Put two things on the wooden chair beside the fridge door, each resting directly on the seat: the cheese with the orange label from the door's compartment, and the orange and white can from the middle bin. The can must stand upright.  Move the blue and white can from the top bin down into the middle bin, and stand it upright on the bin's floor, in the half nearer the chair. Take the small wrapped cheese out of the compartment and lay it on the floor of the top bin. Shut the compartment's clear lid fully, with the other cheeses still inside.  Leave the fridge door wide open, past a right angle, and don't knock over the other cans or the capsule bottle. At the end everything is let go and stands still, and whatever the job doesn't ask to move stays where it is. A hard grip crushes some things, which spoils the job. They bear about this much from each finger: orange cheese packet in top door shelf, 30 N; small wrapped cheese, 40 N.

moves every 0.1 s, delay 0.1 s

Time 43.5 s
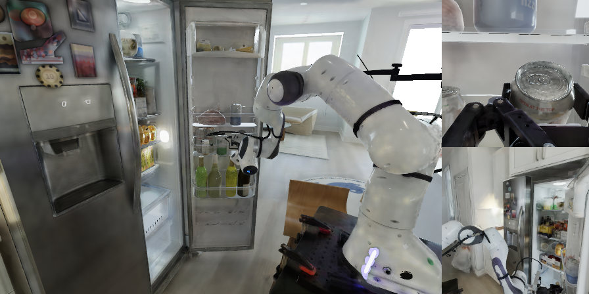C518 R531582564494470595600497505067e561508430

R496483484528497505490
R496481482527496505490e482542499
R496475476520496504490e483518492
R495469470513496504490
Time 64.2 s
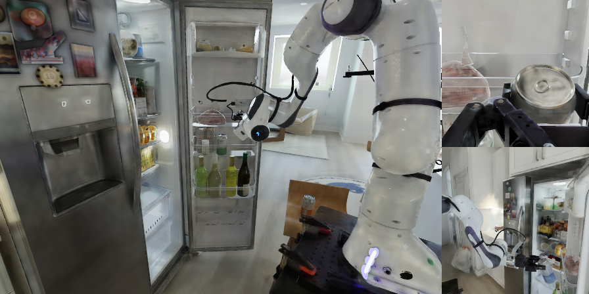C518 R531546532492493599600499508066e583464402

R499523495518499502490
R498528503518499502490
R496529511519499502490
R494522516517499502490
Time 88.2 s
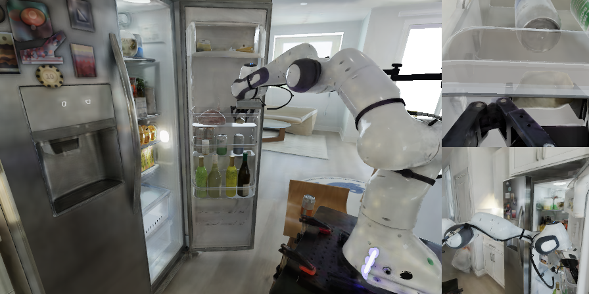C518 R529565575494590543401500487062e579498436

hold
hold
hold
hold
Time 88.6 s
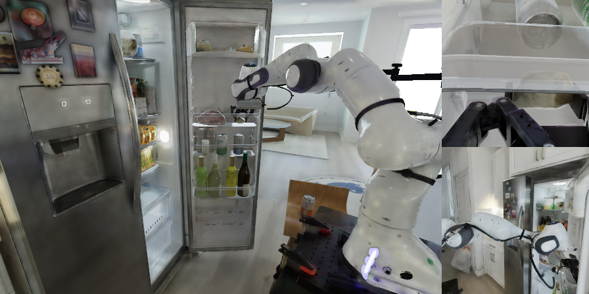C518 R529565575494590544401500487062e579498436

hold
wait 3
R500500499500500500518
R500500499500500500518
R500500499500500500518
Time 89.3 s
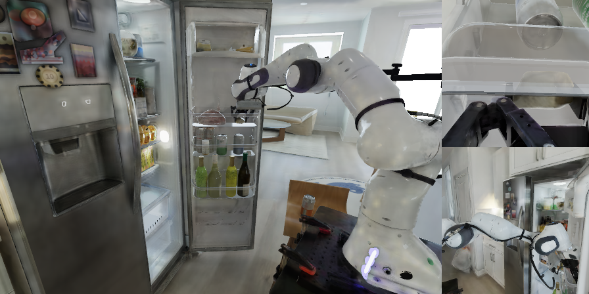C518 R529565575494590544401500487068e579499436

R500499499499500500512
hold
hold
hold
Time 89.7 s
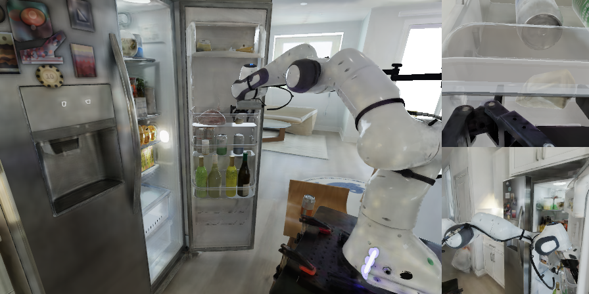C518 R529565575494590544401500487080e579498436

hold
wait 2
R500489498
R500478498500500500500
R500462496502500500500
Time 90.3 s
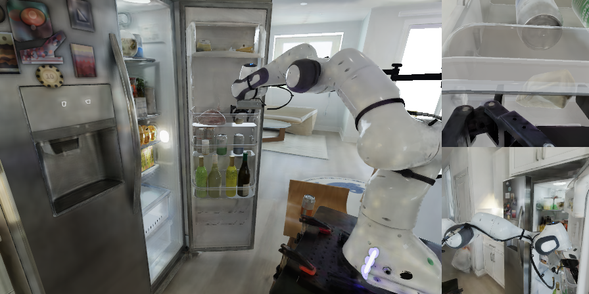C518 R529564575495590543401500487080e579497436

R500450492504500500500
R500445487505500500500
R502446481506500500500
R505461468506500499500
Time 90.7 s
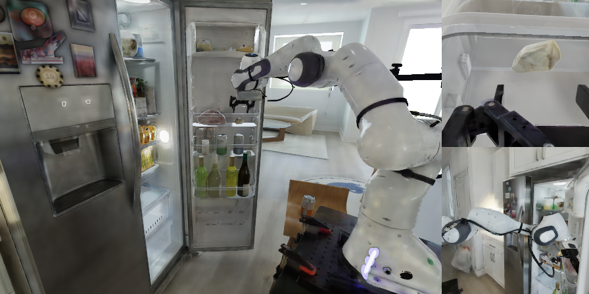C518 R528550575492588547401498487080e580492433

R508474458507500499500
R509485449508500498500
R509495457506500498500
R509497452506500499500
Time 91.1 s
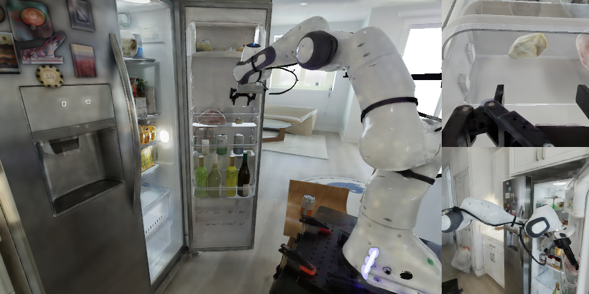C518 R528539565492584553401499487080e582479423

R509496450507500499500
R509495446508499499500
R507496452507499499500
R505486449509496498500
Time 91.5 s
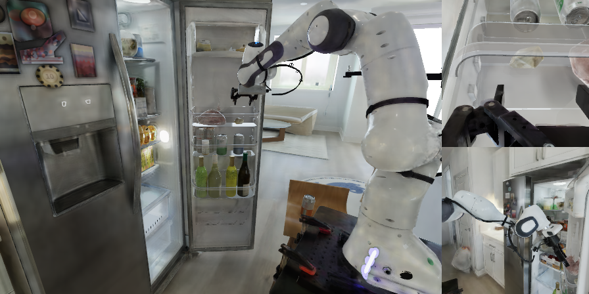C518 R529538554493581558401500488080e586469412

R503476446512494496500
R500461451515490493500
R498451455516487490500
R496442464516485488500
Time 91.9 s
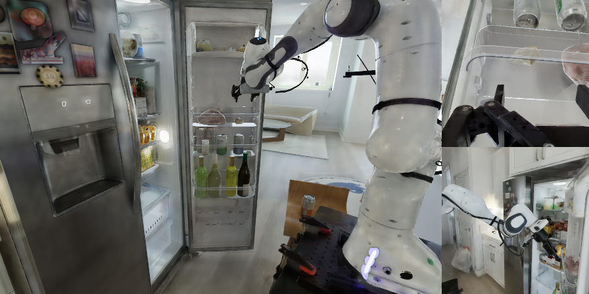C518 R530530544494575566402507484080e590462402

R495438471517483486500
R493437477517483484500
R491439481517484482500
R490443485515485480500
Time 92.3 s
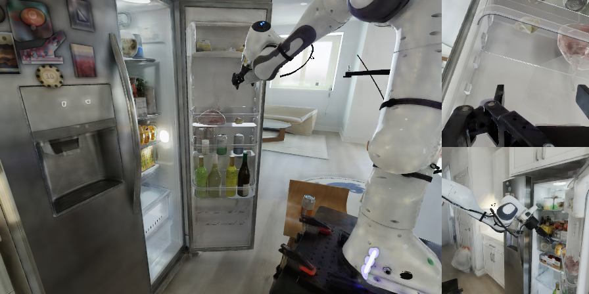C518 R528508537493562579407525472080e597457391

R490446488514486478500
R489448491514488476491
R488447494515489475491
R486446497515490474488
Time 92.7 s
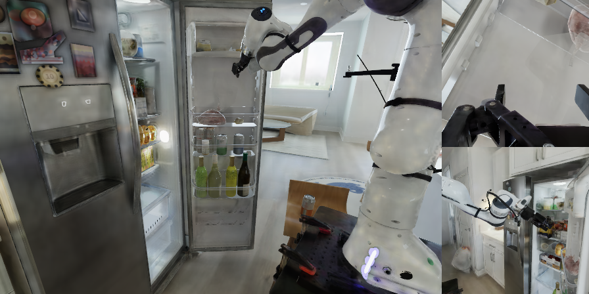C518 R527492533495551586417546468070e600455386

R485446499515491473500
R484445500515491472492
R483445501515492471495
R483445501515492471491
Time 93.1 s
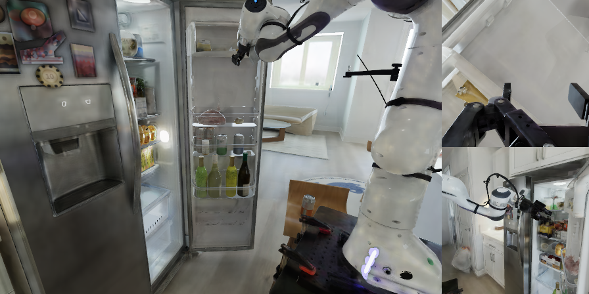C518 R524479533499541591431566470064e600455385

R483445501515492471495
R482445502515492472491
R482446503515493472495
R481448505515493473491
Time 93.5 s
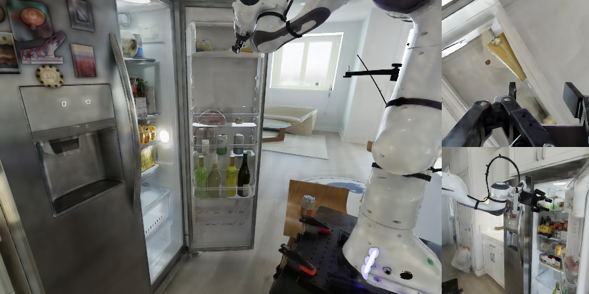C518 R522463532501527596451584477054e600455384

R479451507514494473495
R476453514514495473493
R473454521513495473500
R467455538513497472500
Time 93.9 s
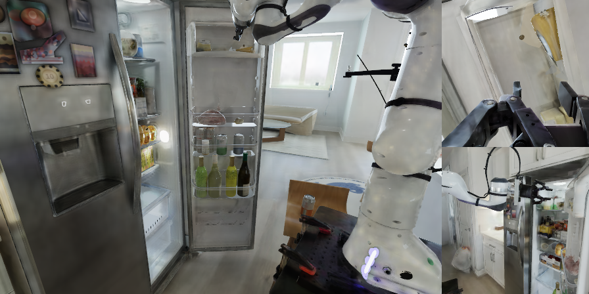C518 R519448533501514599473595487046e598455385

R462454553513498472500
R467468547511499478500
R474481537508499485500
R480492523505498491500
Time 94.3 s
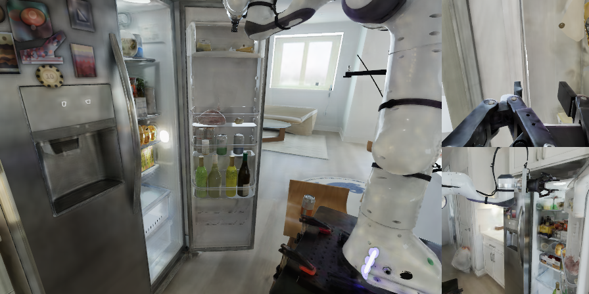C518 R513437543503504600494600497045e590459394

R485494514504498494500
R489494508503497495500
R490495506503497495500
R491498506502497496500
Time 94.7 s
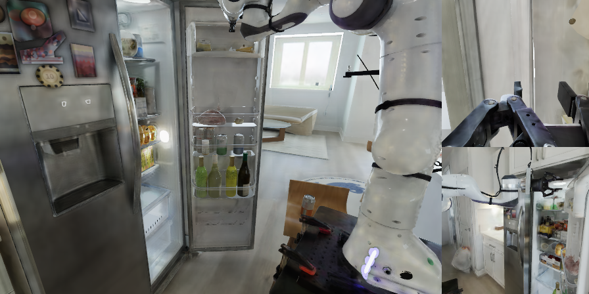C518 R511435545503501600498600499045e587461398

R494501505501498497500
R496502503
R498501500
hold
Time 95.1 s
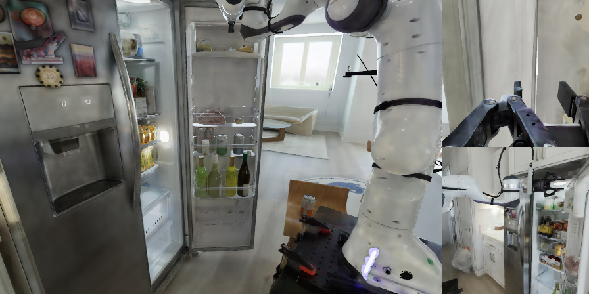C518 R509435547501500600501600500045e586462399

R500499498
R500500498
hold
R501501499
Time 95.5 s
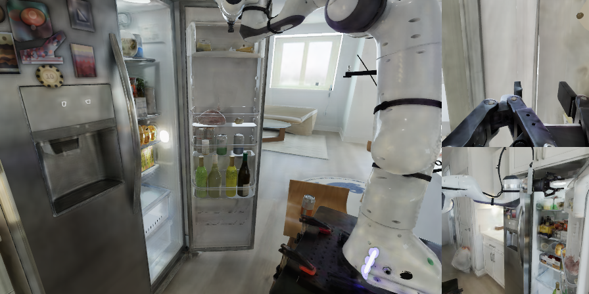C518 R509435547501500600501600500045e585462399

R502501499
R502501499
R501501510
R499501521
R498502531
R495503538
R493506530500500501487
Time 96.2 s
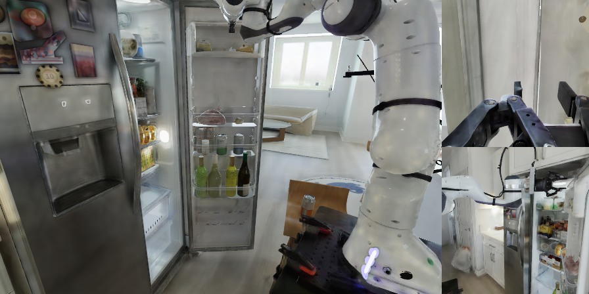C518 R511435551501500600501600500045e584464402

R492509520500500501487
R492510505500499501488
R494510494
R495513487
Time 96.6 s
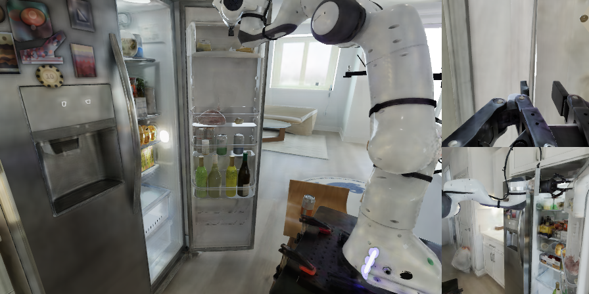C518 R510437557502500600502600500030e582467406

R496519482
R497525478
R499529477498500503500
R501533478500500503505
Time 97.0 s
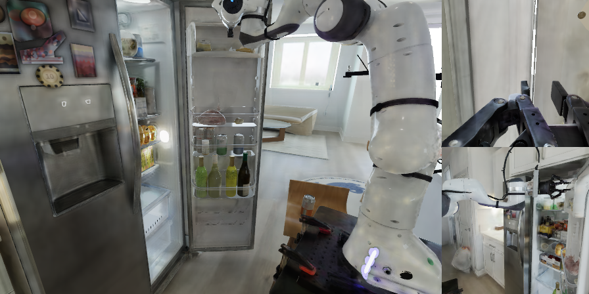C518 R509439554500498600502600502030e583465404

R504535480503501502505
R506537485509502502516
R508536488514502502512
R508534490517501503519
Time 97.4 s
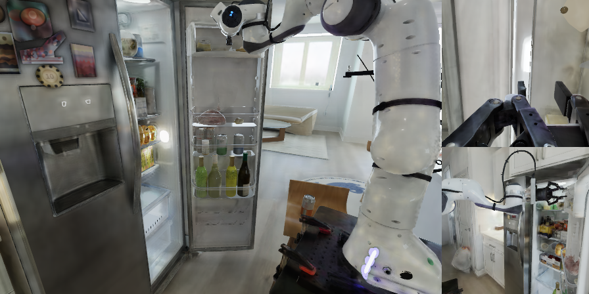C518 R507449551500490599503599510047e584463401

R507531492517501503510
R507526492513501504515
R505521491510500504506
R504515486506500504511
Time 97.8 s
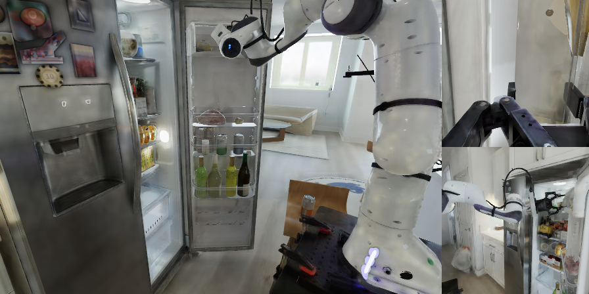C518 R508459551500476597503597524063e584463400

R504512482504500503506
R505505470501500503514
R506500462499500503510
R508496458498500503508
